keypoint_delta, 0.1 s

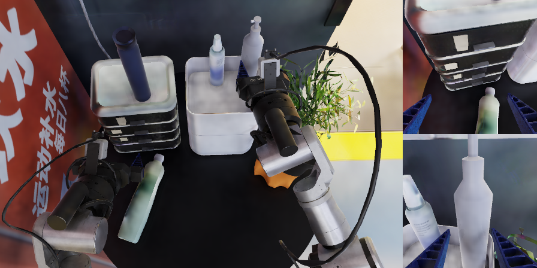R 128 712 500, -19 21 96, 98 -1 20, 57. L -217 819 291, 11 59 80, 99 -2 -12, 103. Camera 1059, 0 92 39, 100 0 0

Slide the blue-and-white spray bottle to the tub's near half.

R481502470504501503513501499
